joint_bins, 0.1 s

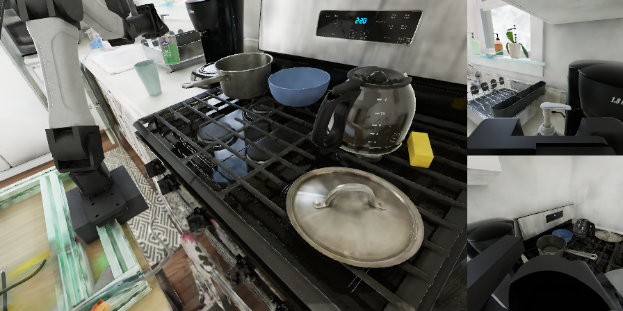R joints 52 120 85 37 23 -3, 435 445 221, 87 49 3, 49 -87 4, 23. Camera 54 -497 352, 43 66 -62, 78 -62 -12

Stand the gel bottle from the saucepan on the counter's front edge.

136 139 141 127 137 127 0
